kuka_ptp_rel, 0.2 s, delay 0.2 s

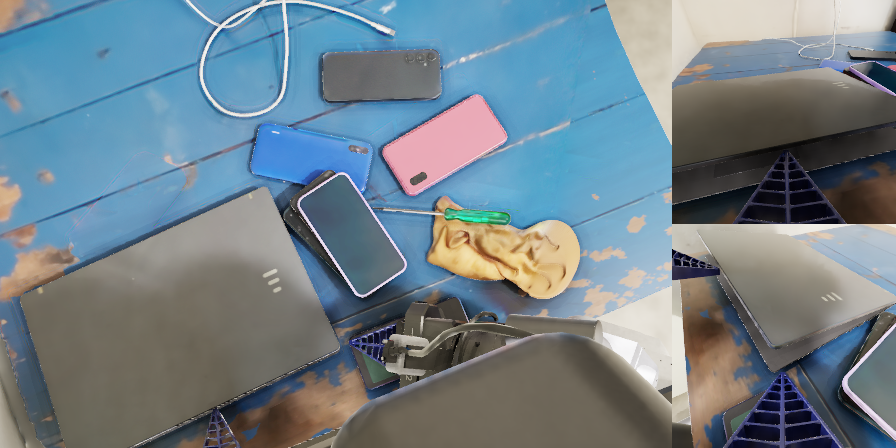R joints 18 -42 44 -121 -44 19 -134, 172 -7 38, 41 77 -50, 89 -46 3, 0. L joints 54 21 -25 -106 13 -34 101, 154 192 57, 95 -16 -28, -16 -99 1, 0. Camera 180 19 997, 15 -6 -99, -38 -93 0

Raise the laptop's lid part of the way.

R: PTP_REL {A1 -0.09, A2 -0.08, A3 0.11, A4 0.06, A5 0.04, A6 -0.16, A7 0.07}
L: PTP_REL {A1 0.03, A2 0.11, A3 0.01, A4 0.04, A5 0.05, A6 -0.09, A7 -0.03}
